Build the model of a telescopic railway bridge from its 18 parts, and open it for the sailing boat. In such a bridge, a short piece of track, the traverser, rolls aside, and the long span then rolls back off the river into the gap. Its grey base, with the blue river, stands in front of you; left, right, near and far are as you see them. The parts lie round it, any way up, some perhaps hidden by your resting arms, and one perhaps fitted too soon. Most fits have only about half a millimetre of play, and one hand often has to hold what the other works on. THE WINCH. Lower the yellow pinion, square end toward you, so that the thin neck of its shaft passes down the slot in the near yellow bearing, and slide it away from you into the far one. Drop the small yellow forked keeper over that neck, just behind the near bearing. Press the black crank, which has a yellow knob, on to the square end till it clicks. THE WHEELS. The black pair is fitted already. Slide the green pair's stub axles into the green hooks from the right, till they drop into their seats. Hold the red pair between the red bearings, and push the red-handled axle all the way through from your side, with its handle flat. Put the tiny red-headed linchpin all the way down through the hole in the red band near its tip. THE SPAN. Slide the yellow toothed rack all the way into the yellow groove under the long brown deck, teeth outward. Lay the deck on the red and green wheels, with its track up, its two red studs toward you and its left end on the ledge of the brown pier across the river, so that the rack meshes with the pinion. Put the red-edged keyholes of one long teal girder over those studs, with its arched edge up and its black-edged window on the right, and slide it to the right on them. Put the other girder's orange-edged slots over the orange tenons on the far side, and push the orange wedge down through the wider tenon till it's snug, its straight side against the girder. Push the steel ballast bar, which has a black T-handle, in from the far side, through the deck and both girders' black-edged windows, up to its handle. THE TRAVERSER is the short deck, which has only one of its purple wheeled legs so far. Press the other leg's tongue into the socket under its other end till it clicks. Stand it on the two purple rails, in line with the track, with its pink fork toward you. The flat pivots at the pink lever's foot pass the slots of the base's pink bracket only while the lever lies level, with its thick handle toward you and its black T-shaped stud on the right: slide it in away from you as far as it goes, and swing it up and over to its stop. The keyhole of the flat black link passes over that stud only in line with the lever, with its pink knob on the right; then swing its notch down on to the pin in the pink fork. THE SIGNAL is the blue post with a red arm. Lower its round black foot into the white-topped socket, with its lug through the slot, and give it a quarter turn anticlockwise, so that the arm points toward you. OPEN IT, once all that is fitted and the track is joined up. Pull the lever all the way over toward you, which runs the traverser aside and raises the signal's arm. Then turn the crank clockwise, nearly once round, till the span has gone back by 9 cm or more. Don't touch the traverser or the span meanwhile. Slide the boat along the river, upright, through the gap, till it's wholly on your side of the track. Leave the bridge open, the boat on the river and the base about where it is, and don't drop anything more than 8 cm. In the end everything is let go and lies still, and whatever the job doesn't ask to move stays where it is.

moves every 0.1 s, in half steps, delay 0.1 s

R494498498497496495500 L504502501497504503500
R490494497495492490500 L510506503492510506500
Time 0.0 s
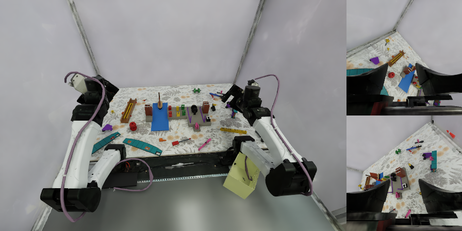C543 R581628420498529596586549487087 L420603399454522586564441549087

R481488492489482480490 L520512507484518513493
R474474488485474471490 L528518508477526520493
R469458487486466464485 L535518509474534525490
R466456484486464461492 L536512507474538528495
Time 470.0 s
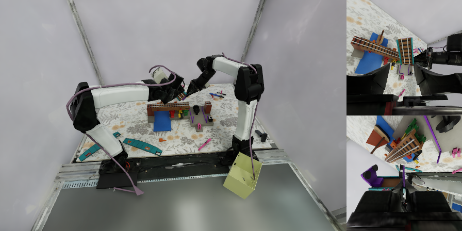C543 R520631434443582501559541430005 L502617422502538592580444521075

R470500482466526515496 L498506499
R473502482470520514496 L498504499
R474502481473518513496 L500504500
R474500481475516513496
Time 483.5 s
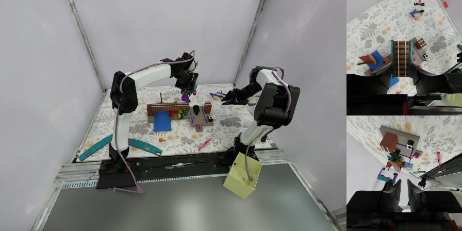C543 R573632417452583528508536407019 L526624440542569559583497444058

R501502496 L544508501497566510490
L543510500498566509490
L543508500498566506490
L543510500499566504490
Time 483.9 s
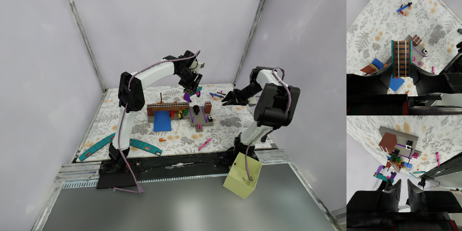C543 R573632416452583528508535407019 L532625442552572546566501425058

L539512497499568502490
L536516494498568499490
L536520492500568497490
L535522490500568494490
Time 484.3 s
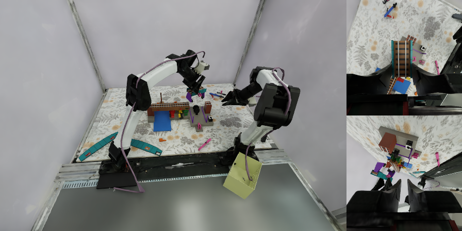C543 R573632416452583527508535407019 L537627443561573531543502410058

L533524489499568492490
L526518488499554492490
L516518487497544492490
L510516488497536492490
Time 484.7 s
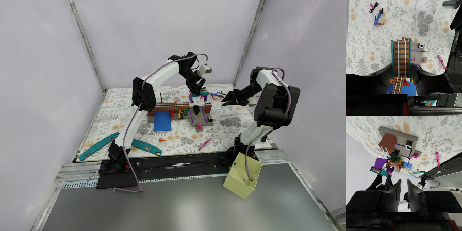C543 R573632416452583527508535407019 L540632443566573517522503403058

L511510491498532490490
L511512493496528489490
L508514497496522489490
L507516498495518490490
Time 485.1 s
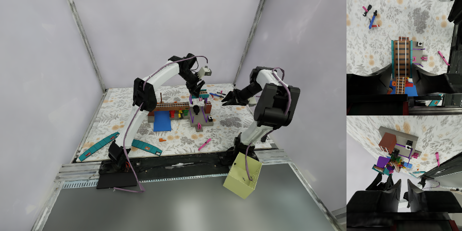C543 R573632416452583527508535407019 L541633443569572512513503401058

L506518500495514490490
L506512500497512492490
L508508499498512490490
L511494499499512489490
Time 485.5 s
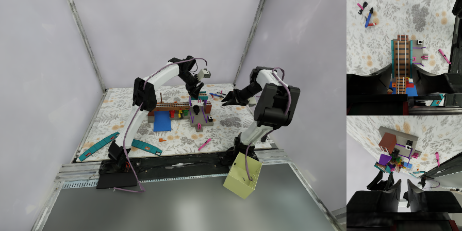C543 R573632416452583527508535407019 L540637442568573509511502401058

L511490499499510489490
L510488498499510489490
L510488498498510487490
L510490498499510489490
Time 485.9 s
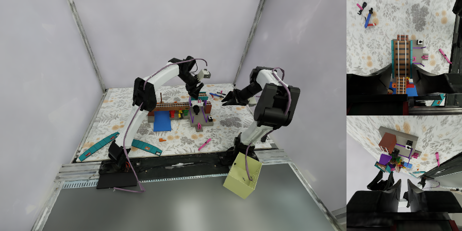C543 R573632416452583527508535407019 L540637442569572508510502400058

L508492499499508492490
L507496498500504494490
L504498495
L503500497
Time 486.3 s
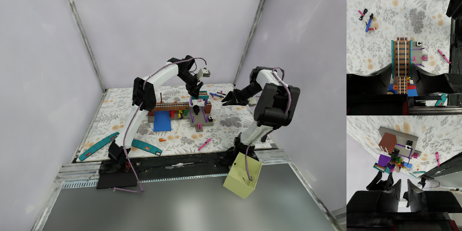C543 R573632416452583527508535407019 L541635443572569506507502400058

hold
hold
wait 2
L498496499
L498496499
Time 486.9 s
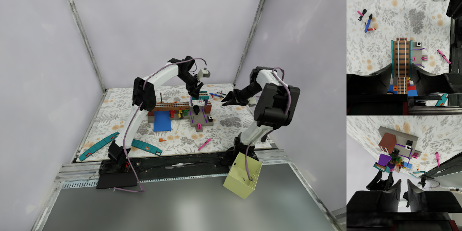C543 R573632416452583527508535407019 L541636443572569505507501400058

L498494499
L498494499
L500492500
L500492500
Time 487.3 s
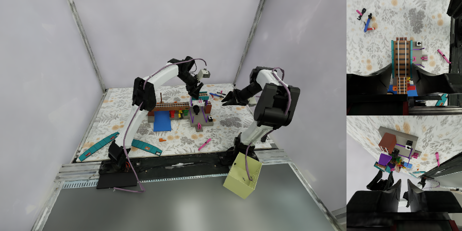C543 R573632416452583527508535407019 L541637443572569505507501400058

L500492500
L500492500
L500492500
L500492500
L499498502
L496502502
L497508503
L497516503
L499518507
L499524507
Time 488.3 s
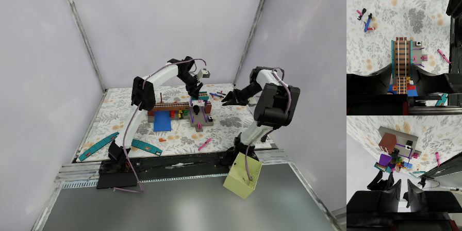C543 R573632416452583527508535407019 L541637442572569505507501400058

L500522506
L500520506
L500518506
L502518507
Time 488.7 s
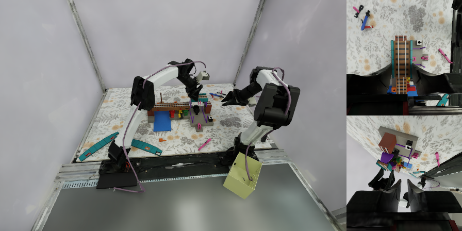C543 R573632416452583527508535407019 L541640442572570505507500400058

L500516506
L500516506
L500516506
L500514506
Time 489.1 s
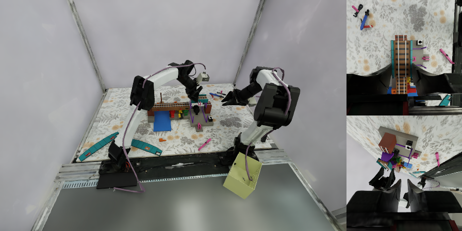C543 R573632416452583527508535407019 L541642442572569505507501400058

L499510504
L499506504
L499506504
L497504503
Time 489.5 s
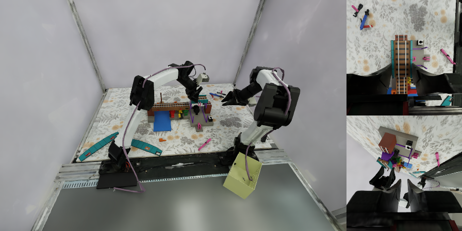C543 R573632416452583527508535407019 L541643442572569505507501400058

L497506503
L497506503
L497504503
hold
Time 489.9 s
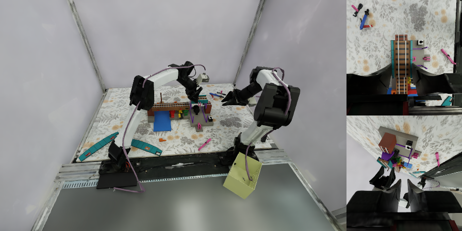C543 R573632416452583527508535407019 L541643443572569506507501400058

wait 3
L499506502
L497512503
L496518502
L497514503
L499504504
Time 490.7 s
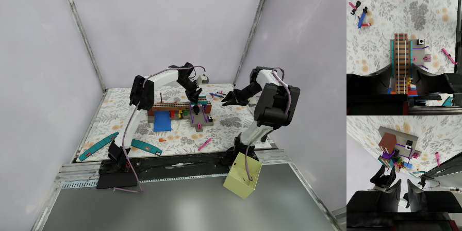C543 R573632416452583527508535407019 L540647442571570505507500400058

L499494507
L499494507
L499494504
L497496503
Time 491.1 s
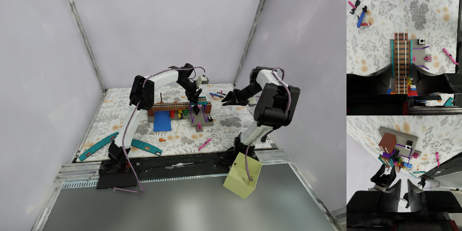C543 R573632416452583527508535407019 L541646443572569506507501400058

hold
hold
hold
L501508498
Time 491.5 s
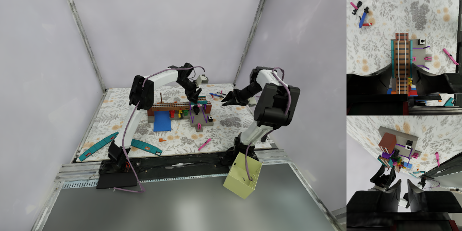C543 R573632416452583527508535407019 L540646443572569506507501400058

L501514498
L501518498
L501516498
L503508500
L504498501
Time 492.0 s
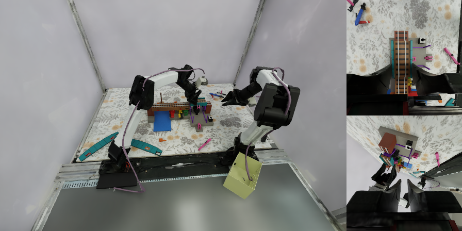C543 R573632416452583527508535407019 L540649443571570505507500400058

L504494501
L504494501
L503496500
hold
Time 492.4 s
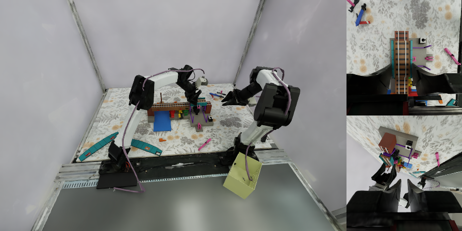C543 R573632416452583527508535407019 L540649443572569506507501400058

L503504500
L504510498
L504516498
L503520497
L501516496
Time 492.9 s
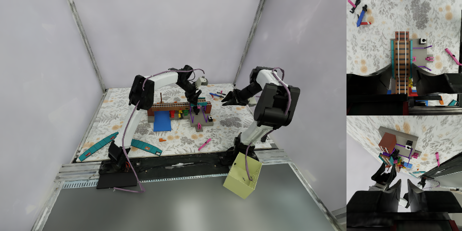C543 R573632416452583527508535407019 L540650443572569506507501400058

L503510497
L503504497
L503504497
L503504497
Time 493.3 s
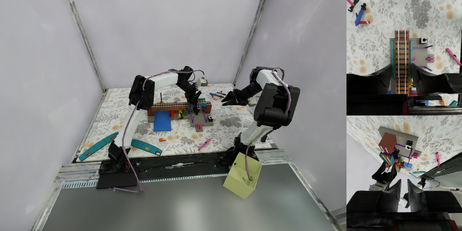C543 R573632416452583527508535407019 L540651443572569506507502400058

L501504496
L501504496
L501504496
L501504496
L503502497
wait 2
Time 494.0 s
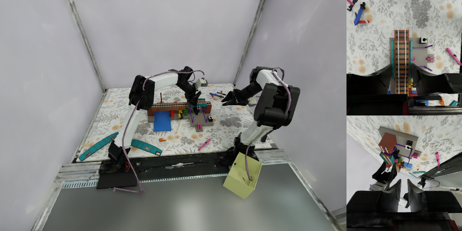C543 R573632416452583527508535407019 L540651443572569506507501400058

L500506500
L500512500
L501518498
L503514500
L503506503
L502498504
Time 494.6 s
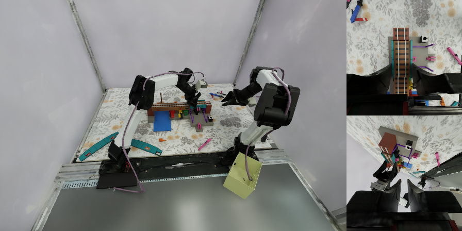C543 R573632416452583527508535407019 L540653443572570506507501400058

hold
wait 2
L502504501
L502508501
L500506500
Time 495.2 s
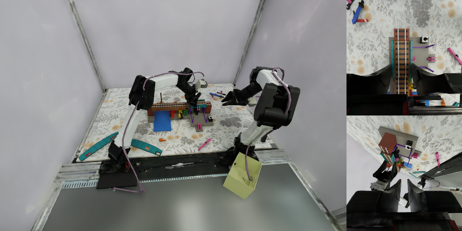C543 R573632416452583527508535407019 L540653443572569506507502400058

L500508500
L498506499
L500504500
L500504500
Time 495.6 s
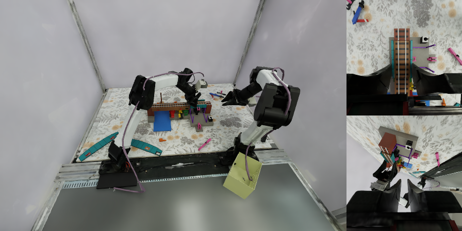C543 R573632416452583527508535407019 L540654443572569507507502400058

L500504500
L500504500
L500504500
L500504500
L498504499
hold
L498504499
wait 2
L500504500
L500506500
L500506500
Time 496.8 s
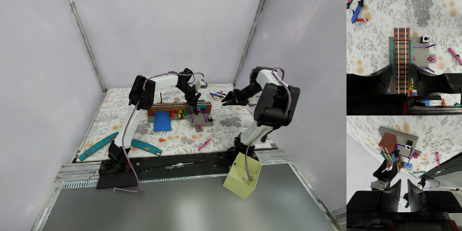C543 R573632416452583527508535407019 L540654443572569506508501400058

L500504500
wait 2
L500504500
L500508500
L500508500
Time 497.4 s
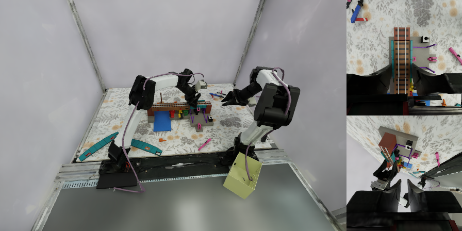C543 R573632416452583527508535407019 L540655443572569507508501400058

L500506500
L500506497
L500506497
L500506497
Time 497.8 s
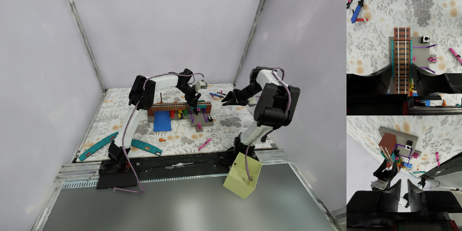C543 R573632416452583527508535407019 L540655443572569507508502400058

L498506499
L498506499
L498506499
L500506500
L500506500
L498506499
L498506499
L500506500
L500506500
L500506500
L501506498
L500506500
L500504500
L498504499
L501504498
L501504498
L500504500
L500504500
L500504500
L500504500
L500498500
L500494500500500500490
L500494500
L500494500
L500494500500500500517
L501494498500500500517
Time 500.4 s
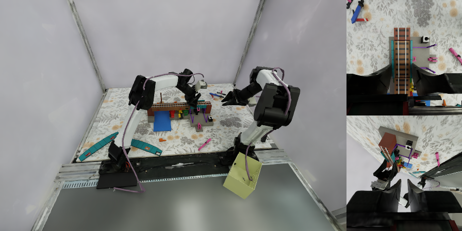C543 R573632416452583527508535407019 L540655443572569507508502400058

L500494500500500500516
L500494500
L500496500
hold
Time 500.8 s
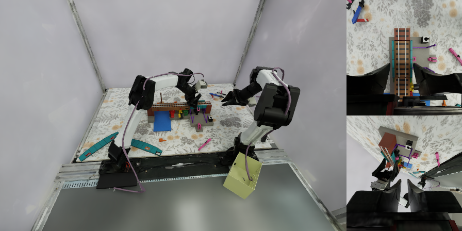C543 R573632416452583527508535407019 L540654443572569507508502400073

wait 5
L496490502
L490482502
L486464501
L483452498
L478440495
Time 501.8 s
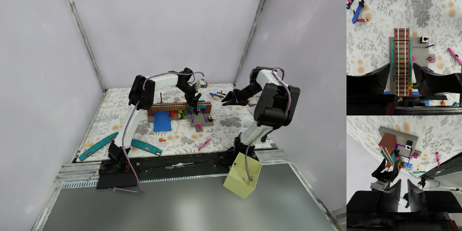C543 R573632416452583527508535407019 L540652443572570506508501400073

L473432495
L460430492497496497500
L451422490495492496500
L433424480487482497500
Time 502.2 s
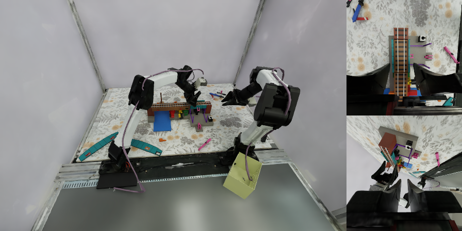C543 R573632416452583527508535407019 L537649442570571505509498400073

L421428469480472496500
L410446457470464498500
L405466450465458501500
L405482450462454501500
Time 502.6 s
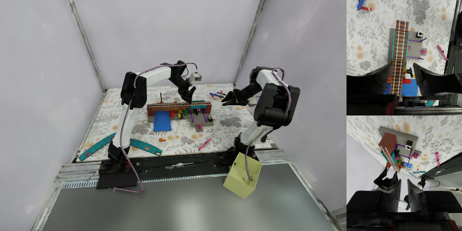C543 R573632416452583527508535407019 L526641439569572508523489403073

L405492450462452501500
L404494452463450503500
L405492458467450501500
L406492459469448502500
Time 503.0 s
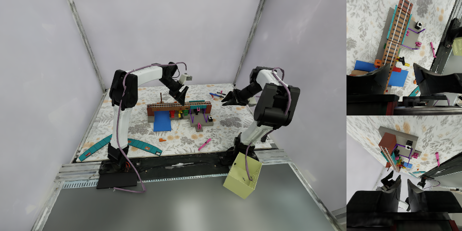C543 R573632416452583527508535407019 L513642431565575508543472414073

L406498459470448504500
L408502460472446505500
L406506459472446505500
L408510460472446505500
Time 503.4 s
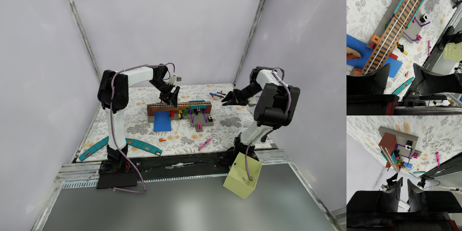C543 R573632416452583527508535407019 L500643425561578511562461432073

L408510460472446505500
L410514460474446506500
L412518459472446508500
L412520456472446508500
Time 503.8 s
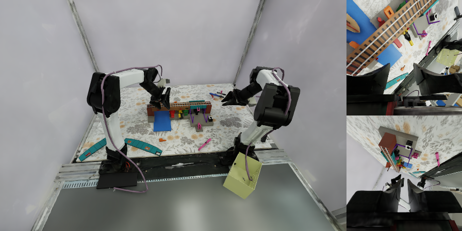C543 R573632416452583527508535407019 L488645420557581515577455455073

L413522457471446506500
L413524457471444506500
L416526457471444506500
L418526454472444508500
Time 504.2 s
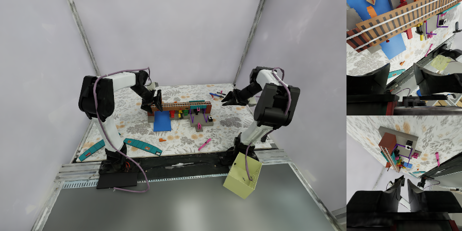C543 R573632416452583527508535407019 L476647416551584518586452482073

L421526454474444506500
L423526455474444506500
L424528456474444506500
L426530457472444505500
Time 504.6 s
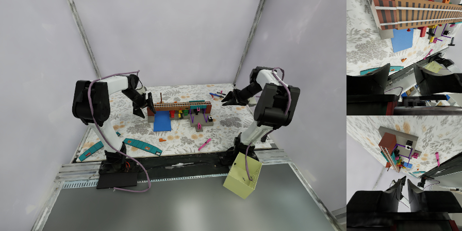C543 R573632416452583527508535407019 L465650411545587521587453510073

L427530456472444505500
L428530454473444503500
L431530454475444505500
L434530454476444503500
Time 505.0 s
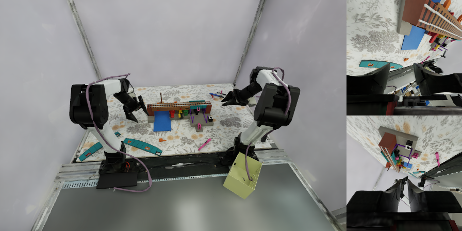C543 R573632416452583527508535407019 L455653408539589523581455538073

L436528455476444503500
L437528457475444502500
L438530455475444502500
L441530455473444501500
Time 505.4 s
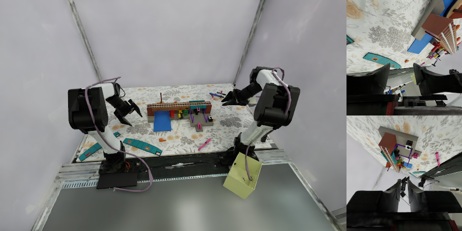C543 R573632416452583527508535407019 L445656405533591524568459562073

L444532452473444501500
L445528453476444500500
L447528452476444500500
L448528450477444499500
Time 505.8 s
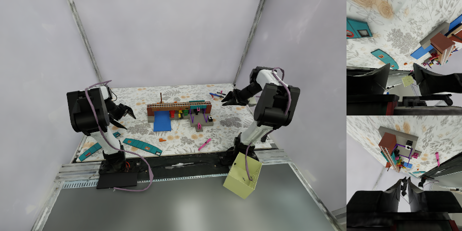C543 R573632416452583527508535407019 L437658401527593524548465581073

L449528451476442498500
L452530451476442498500
L454528452475444495500
L455528451475444495500
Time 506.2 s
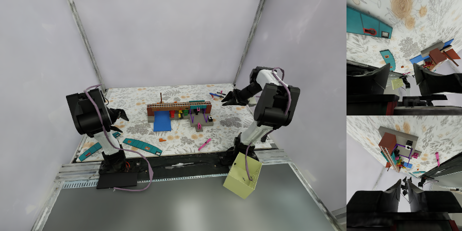C543 R573632416452583527508535407019 L428661398522595524523471593073

L455528451477444493500
L458530448477444493500
L459530449477444493500
L461530448477444490500
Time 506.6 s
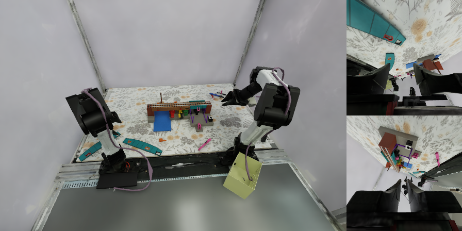C543 R573632416452583527508535407019 L419663394518595524496476597073

L461530448477444490500
L461532448476444488500
L468532449478448486500
L481528457481460489500
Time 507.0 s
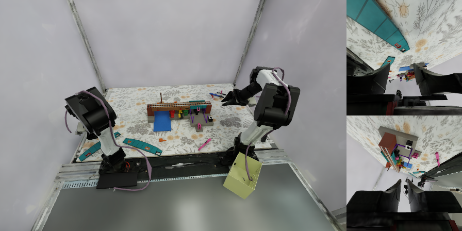C543 R573632416452583527508535407019 L411664390515596524469481593073

L489526461482466490500
L493524465485472490500
L493526462484472488500
L496524465485476490500
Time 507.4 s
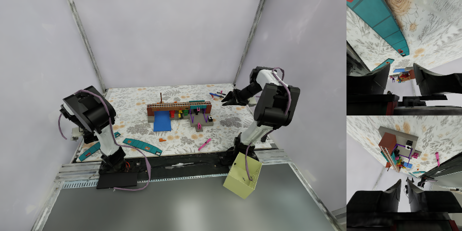C543 R573632416452583527508535407019 L407665388514596523455485588073

L499522467485478490500
L499520470487480491500
L496520470487480491500
L496520470488482492500
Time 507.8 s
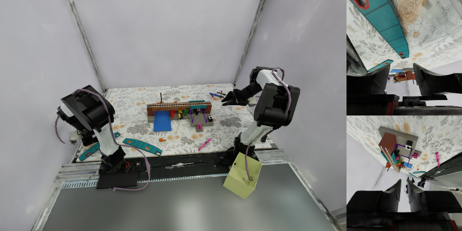C543 R573632416452583527508535407019 L405667386514596522447489584073

L501516474490486494500
L505514478491490495500
L508514481491494495500
L508514481491494495500
